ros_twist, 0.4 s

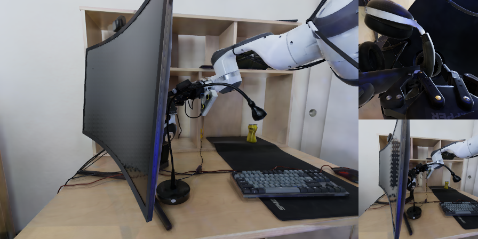R 669 354 329, -37 90 -23, -70 -11 71, 41. Camera 9 417 348, 97 -16 -16, -16 -99 0

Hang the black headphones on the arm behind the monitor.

twist: {linear: {x: -0.053, y: -0.173, z: 0.010}, angular: {x: -0.21, y: -0.41, z: 0.12}}
gripper: {position: 0.044}
